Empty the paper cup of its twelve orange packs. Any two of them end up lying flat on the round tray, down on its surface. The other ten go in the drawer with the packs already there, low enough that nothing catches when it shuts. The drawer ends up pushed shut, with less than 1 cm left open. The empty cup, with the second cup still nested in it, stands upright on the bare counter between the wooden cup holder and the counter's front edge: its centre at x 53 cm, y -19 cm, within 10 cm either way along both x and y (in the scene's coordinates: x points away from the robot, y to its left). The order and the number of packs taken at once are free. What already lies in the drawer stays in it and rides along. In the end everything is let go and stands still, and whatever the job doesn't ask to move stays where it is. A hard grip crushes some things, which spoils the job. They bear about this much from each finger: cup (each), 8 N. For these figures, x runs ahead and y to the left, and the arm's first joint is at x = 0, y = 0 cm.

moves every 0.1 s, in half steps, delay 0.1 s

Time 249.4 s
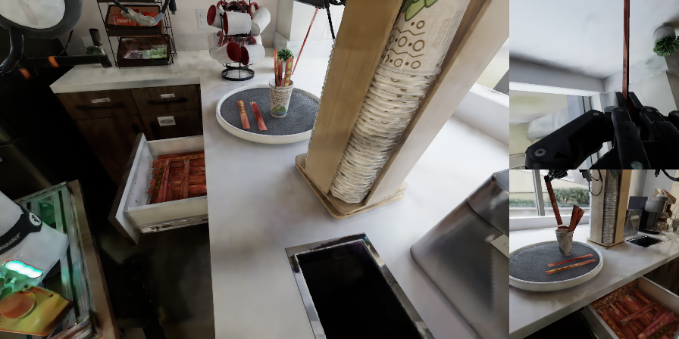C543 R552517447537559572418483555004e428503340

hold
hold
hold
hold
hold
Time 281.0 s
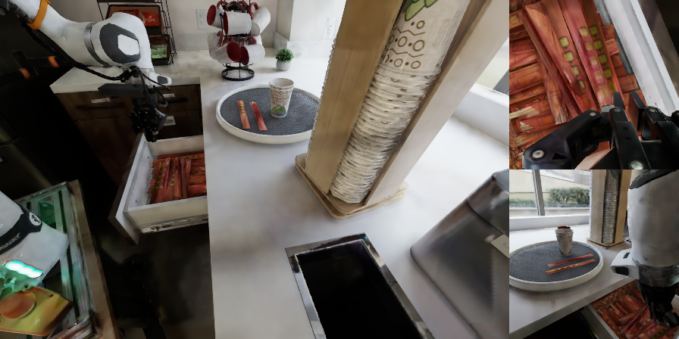C543 R414609397500595468403508524004e383471330

R444480484483558486500
R445482485483558486500
R444486488483558486500
R444490488483558486500
R444494488483558486500
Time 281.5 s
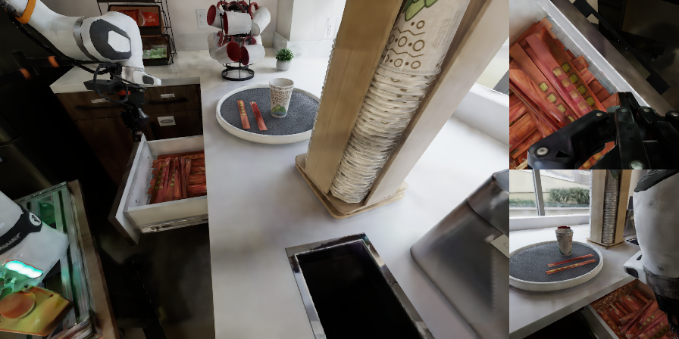C543 R403607393494592460418518554000e380471329

R444498488483556486500
R444502488483556486500
R443510486482558484500
R445516485480558485500
R447530485482558484500
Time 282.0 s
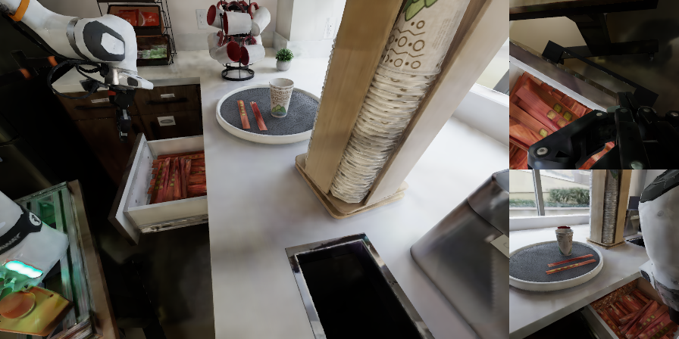C543 R393607391486589457442528577000e379471330

R450544487482556484500
R464568492485550482500
R478590499489542481500
R488590503492534482500
R516578502497518473500
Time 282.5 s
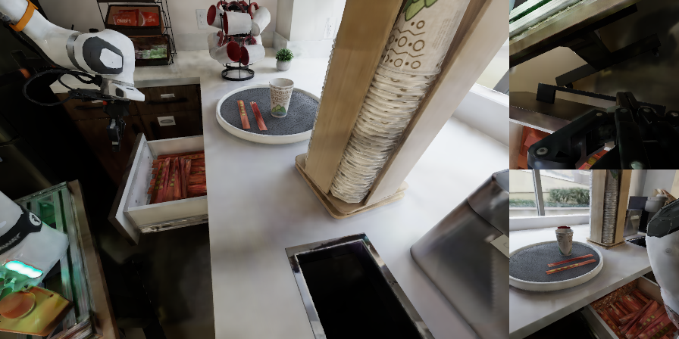C543 R385615388481587455471538588000e381472333

R547564501501504462500
R571542501505494454500
R580526503507488453500
R590514510508486455500
R600508516509484456500
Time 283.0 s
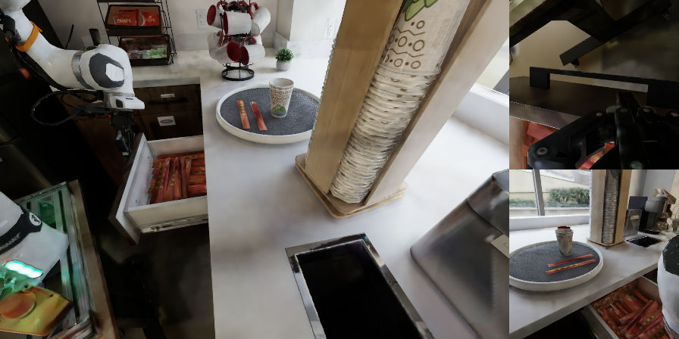C543 R393625388499590457479542588000e384474338

R613506521510486460500
R623506525511486462500
R628506525511486462500
R625506524509486461500
R622508526507486462500
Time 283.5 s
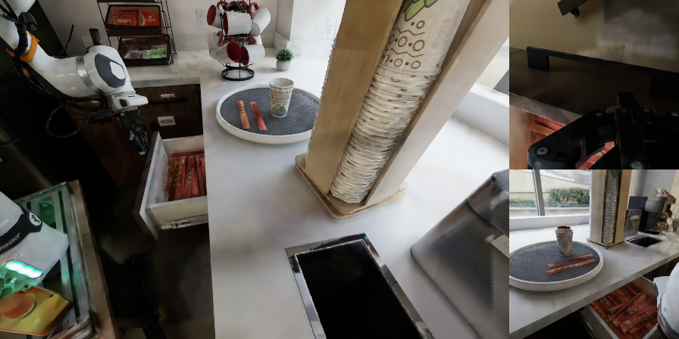C543 R410625390523590463480542588000e384475338

R617510530508486464500
R612512535508486465500
R616514537508486465500
R618514538509486463500
R621514539509488463500
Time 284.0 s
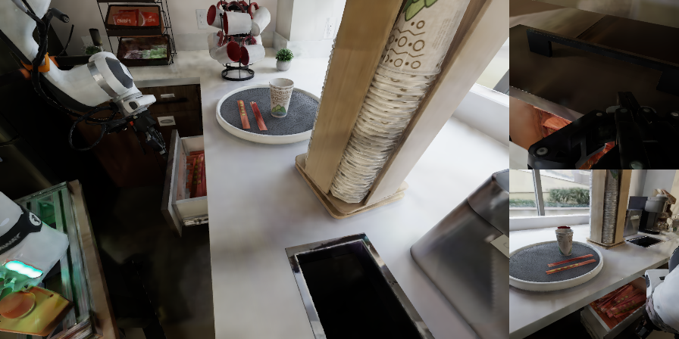C543 R428625393544584470479542588000e386476340

R621516544508488465500
R617516546506490471500
R607516546506492475500
R592518548505494482500
R577520549505496487500
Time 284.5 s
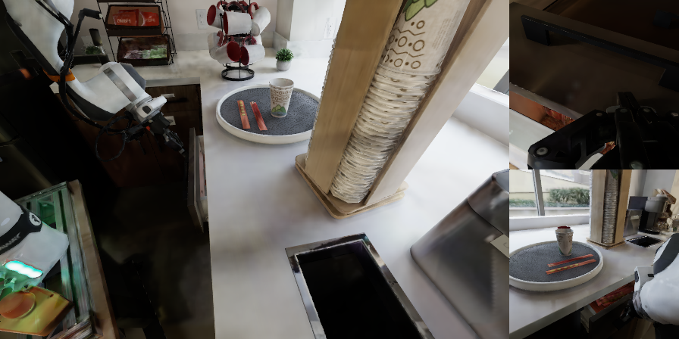C543 R445625396559577476480542588000e390479344

R563520546504496489500
R555520543503496492500
R549520539503498492500
R545520537504498494500
R545518532504498494500
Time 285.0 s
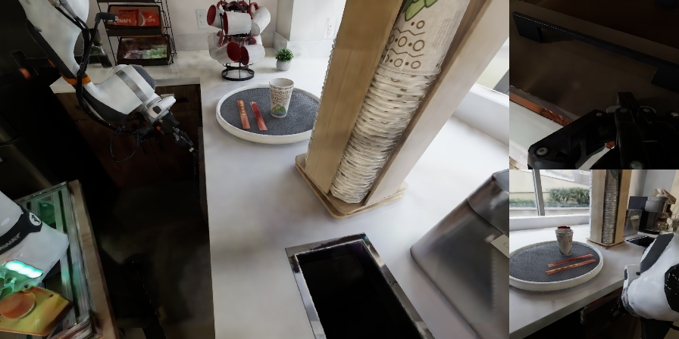C543 R452626400562575478481542589000e393482347

R546516529502498495500
R547514527502498495500
R545514526502496495500
R539514524502496495500
R535514524502496495500
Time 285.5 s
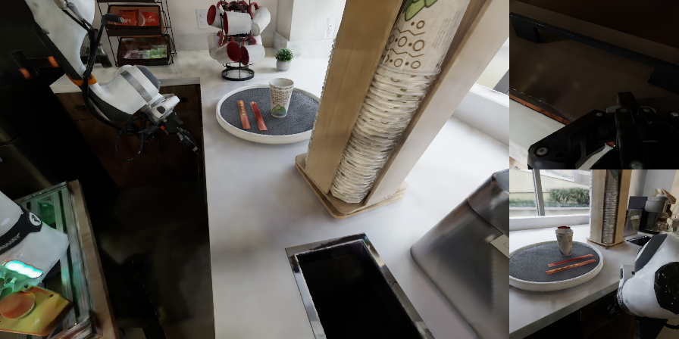C543 R454626401563575477482542589000e394483348

R530514524
R530514522
R530514522
R526512519
R520510515
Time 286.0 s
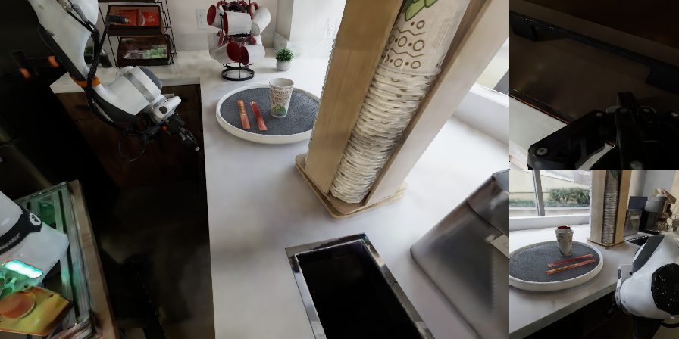C543 R457627403564574478481543588000e395484349

R513508509
R505506506
R502504504
hold
hold
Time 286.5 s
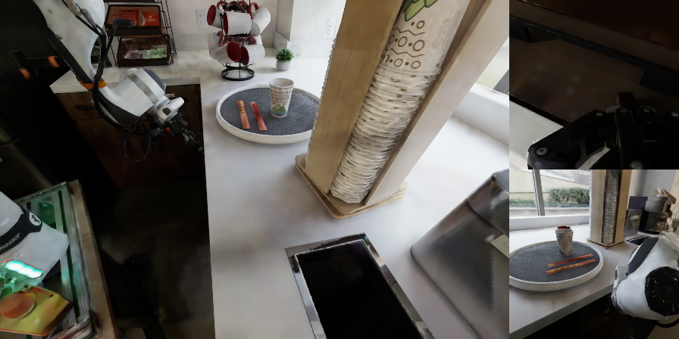C543 R458628404565573479481542589000e396485350

hold
R504498498
R504498498
R504498498
R504498498
R504498498
R504498498
R475490494
R446482487
R441480485
R434440480504502494514
R433400469508504488512
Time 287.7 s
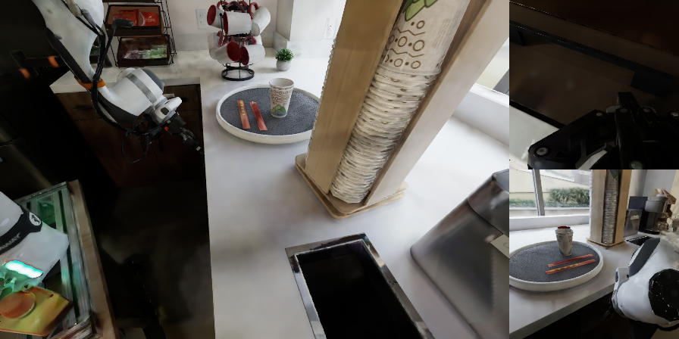C543 R455628406564574481480540589001e395484349

R443358467513508481524
R450332463518508477515
R458368460512508483532
R477378464512508483523
R496388471512510483515
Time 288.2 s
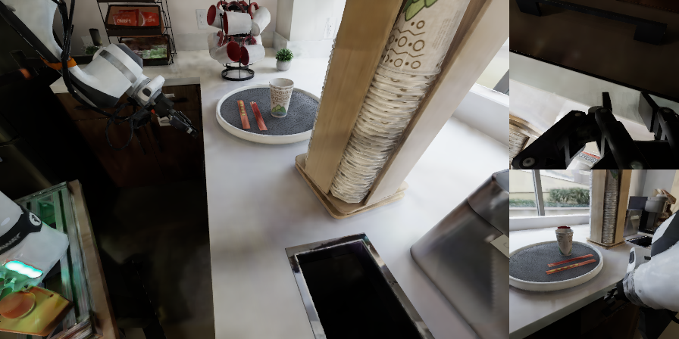C543 R453607408572568487486533593034e386476339

R525398487512510483524
R545406502514510483518
R558424511512508483537
R567442518511508486528
R567456522511506486519
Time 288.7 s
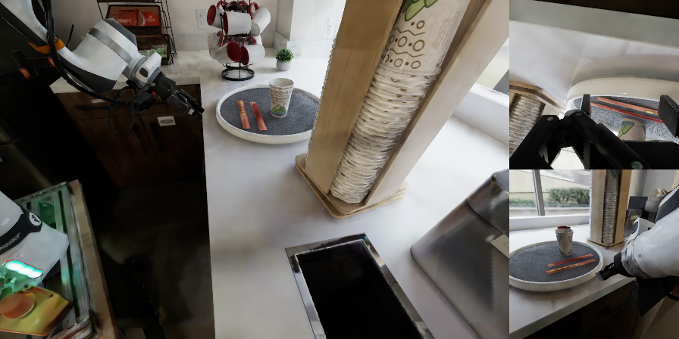C543 R462589411579561490493524597069e383472332

R544476515507506490511
R543490522507506490500
R548496529507506492500
R560494536508506490500
R547498527507504492500
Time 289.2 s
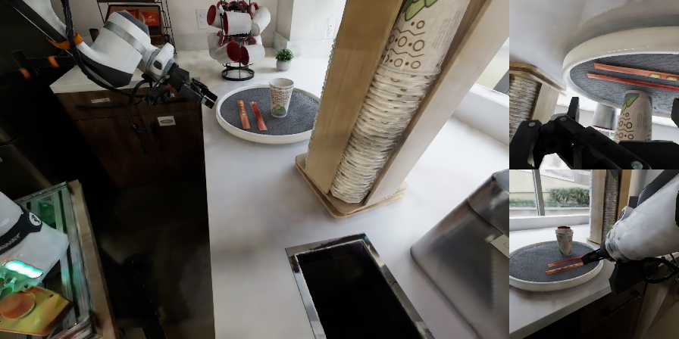C543 R475582416583555492497518598084e386473334

R551500530507504490500
R554504532508504490500
R562502540510504489500
R545506532507504492500
R549508535507504492500
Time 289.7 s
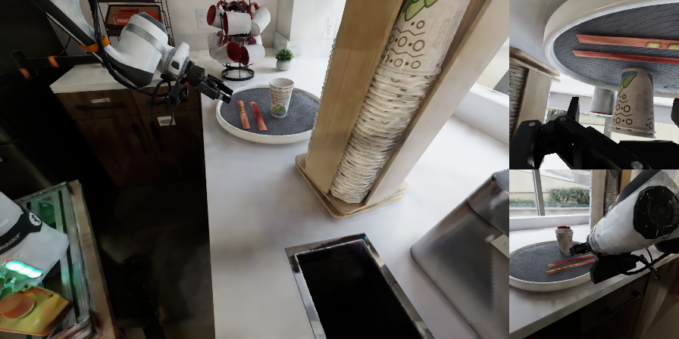C543 R488580422587548494501512599084e391477339

R553506540509504491500
R559504543511504491500
R547506536509504491500
R542508534508504494500
R532510532506502495500
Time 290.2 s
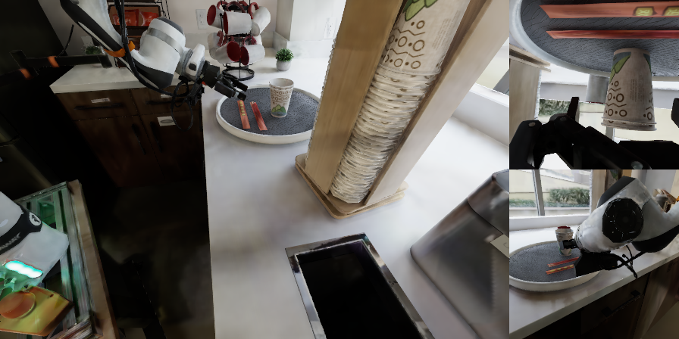C543 R501579428590543494504505600084e397482345

R527508530506502495500
R521508526505502496500
R514508522
R508506518504500498500
R504506518
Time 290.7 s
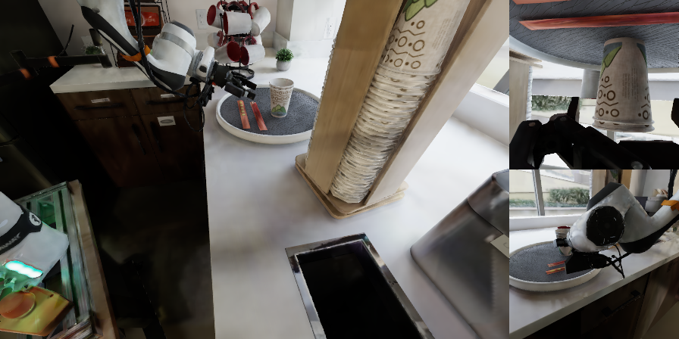C543 R508579432592539495505502600084e401487349

R502506514504500498500
R500506515
R500506515
R495508513502500499500
R490508511
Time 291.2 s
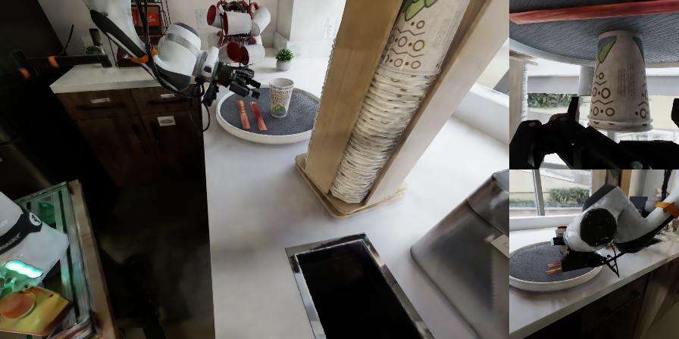C543 R512579433593538495506500600084e402489351

R486508508
R483508506
R482506504
R482504504
R484504503
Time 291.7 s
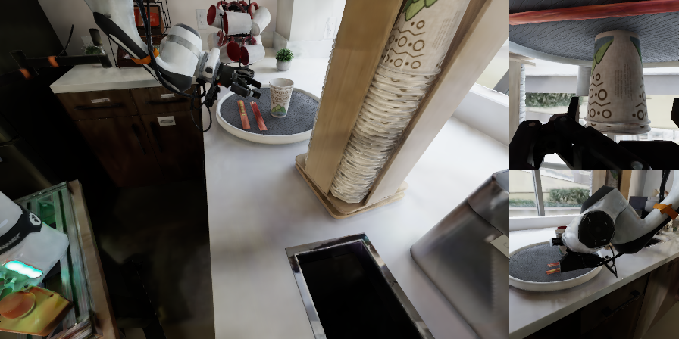C543 R512579434593537495505499600084e403490352

R487504499
R490504493
R495504489
R498502490
R499500492
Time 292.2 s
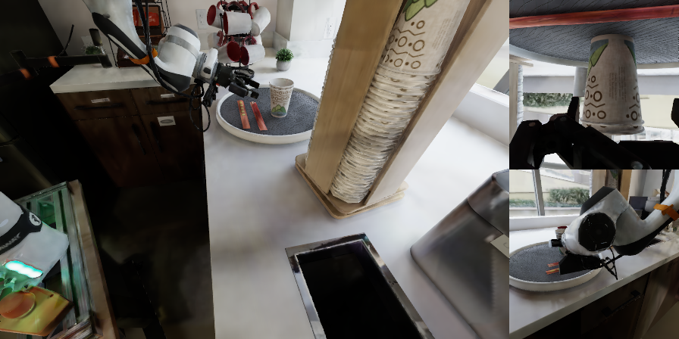C543 R511580435593537496505499600084e402490352

R496498495
R497496497
R497496497
R497494499
R497494499
R497496499
R497496499
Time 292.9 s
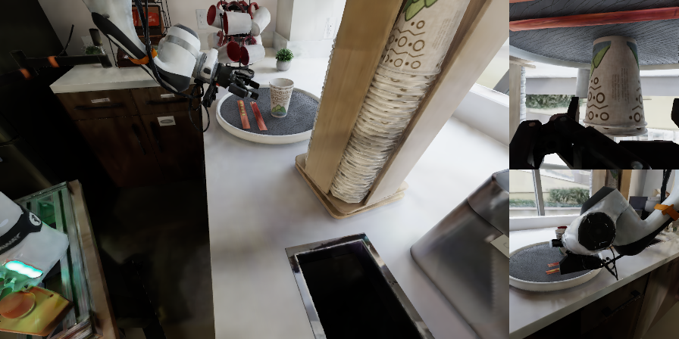C543 R511580435593538495506499600084e402489352

hold
hold
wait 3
R520512500
R539526500
R559528500
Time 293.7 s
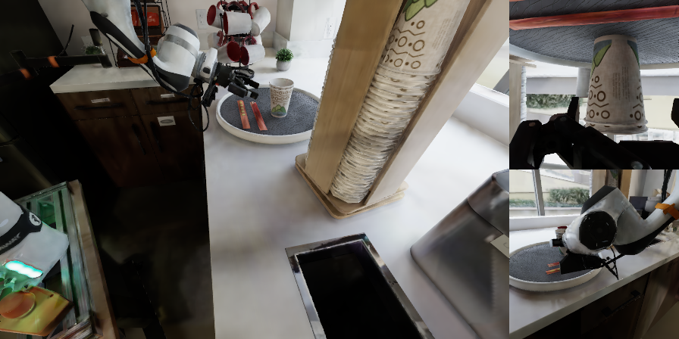C543 R510580434593538495506499600084e402489352

R572530505
R569526512
R566520520
R559516524501494502500
R555514525501494502500
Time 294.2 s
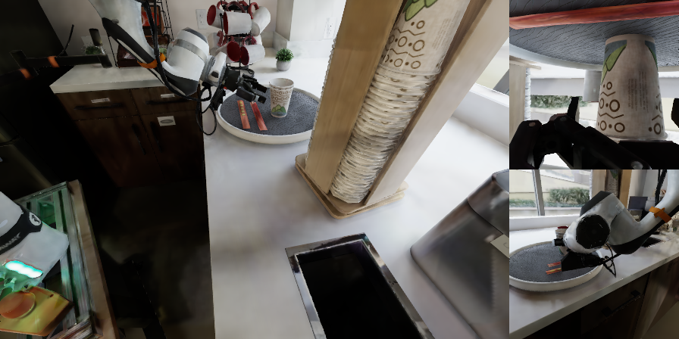C543 R518582431592538492509500600084e405492353

R550512523500494500500
R546514523500494500500
R543514522501494502500
R542516520501494502500
R544514520501494502500
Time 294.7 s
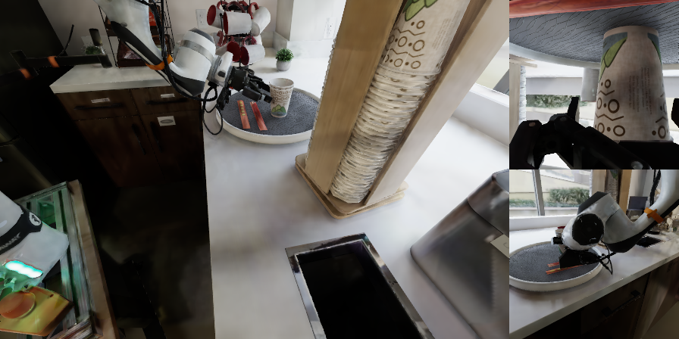C543 R523582432592537492509500600084e407494354

R539516518501494502500
R532516518501494502500
R526516519501494502500
R522516519501494502500
R522514519500494500500
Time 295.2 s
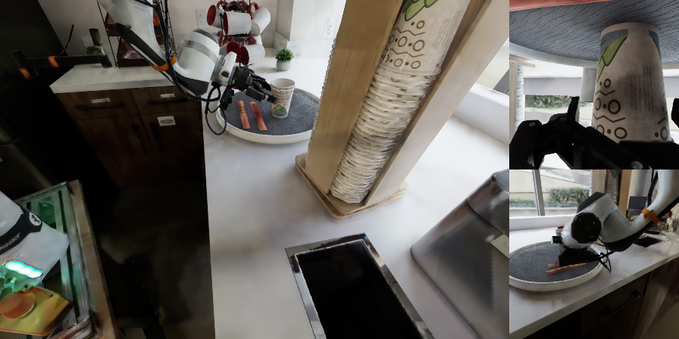C543 R525582432592538493508499600084e408495354

R520512515
R516510510
R510504508
R504500505
R499496503
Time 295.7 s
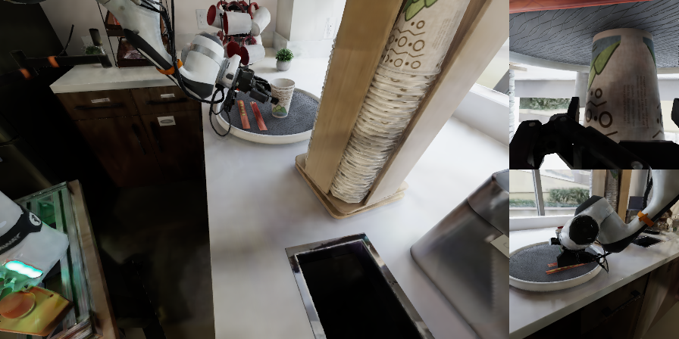C543 R528584434592538494506499600084e410498355

R497494499
R495496498
R495496498
R495498498
R495498498
R495498498
R495498498
R495498498
R502490495
R508484494
R512476492
R517472490
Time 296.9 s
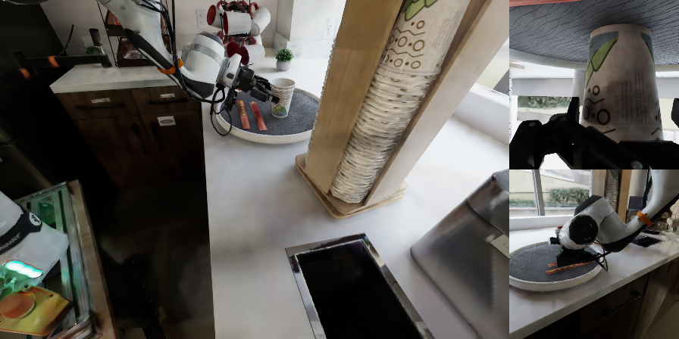C543 R529583434593537495506499600084e410498355

R516468491
R512466492
R508456494
R505446496
R502436495
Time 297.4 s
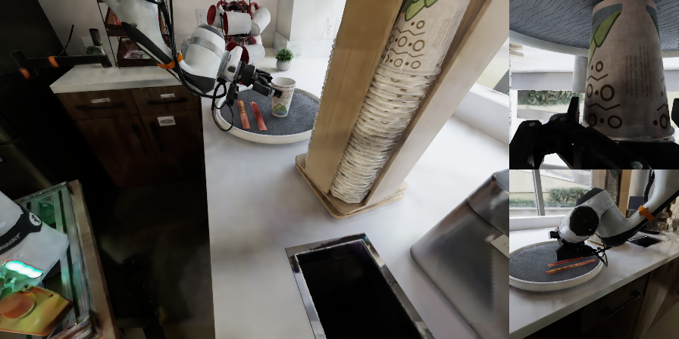C543 R531577434593536496505499600084e410496353

R501430493499502507500
R500450491499502507500
R500472491499502507500
R499496492499502507500
R499510492499502507500
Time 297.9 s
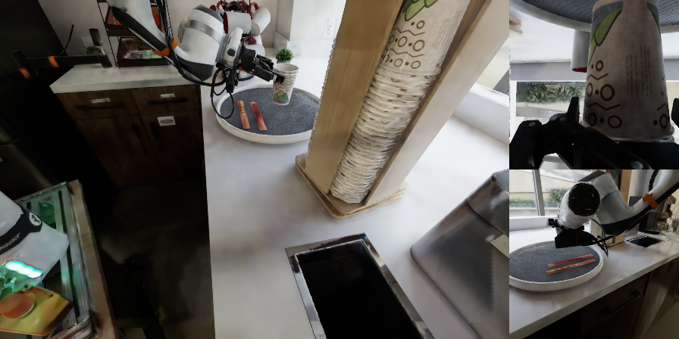C543 R531565434593535496505499600084e408492351

R497512493499502507500
R499512492499502507500
R499510494
R498506496
R499504498
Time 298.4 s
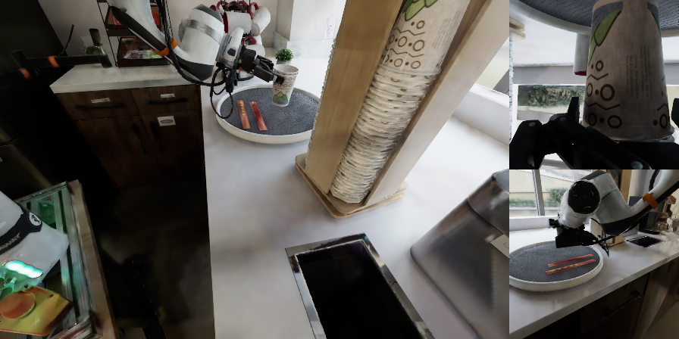C543 R531566433592538495506499600084e408492350

hold
hold
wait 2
R490498474
R482498447
R473496420
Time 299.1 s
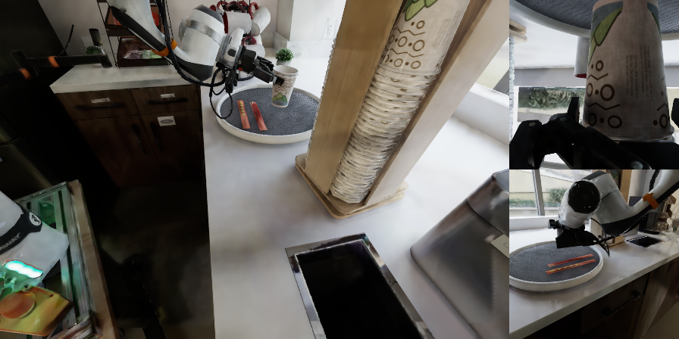C543 R531568432592539494506500600084e408491349

R465490404501502497500
R471486421
R467486418505504496500
R466486416505506496500
R467488414504508494500
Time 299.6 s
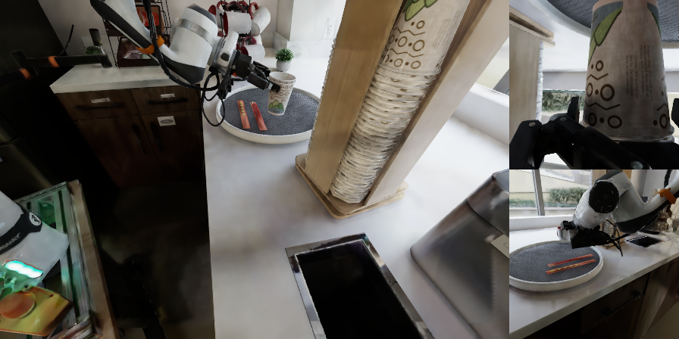C543 R526568419591540492508502600084e404485343

R468486405504510494500
R467484399505512491500
R470482400505514491500
R469480398502514490500
R468478396502516490500
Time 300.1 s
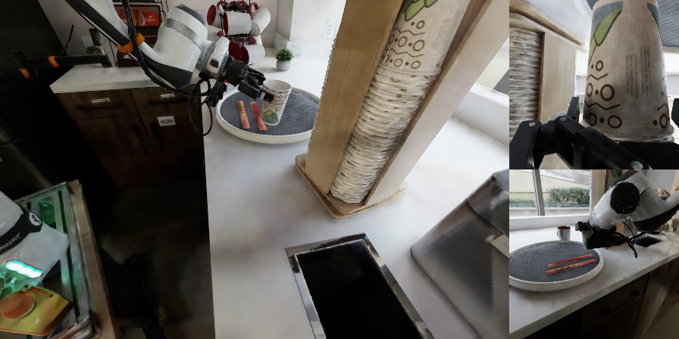C543 R521569403590542487514501599084e399479336

R471476401502514490500
R470476400502514490500
R471476397502514490500
R472476401504514489500
R472476399504514489500
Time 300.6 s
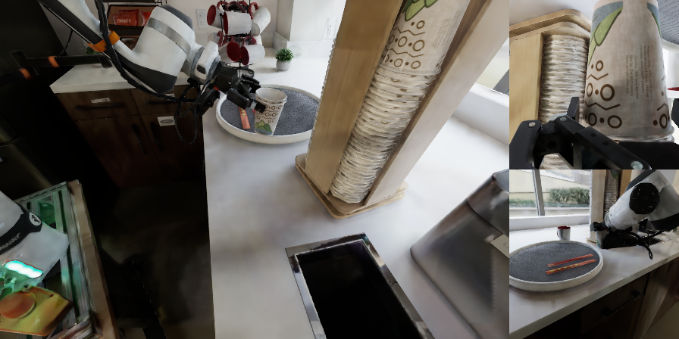C543 R515570387588542479522502597084e394474329

R471476397503514488500
R473476402501514488500
R472474401501514488500
R474474400501514488500
R476474403503514488500
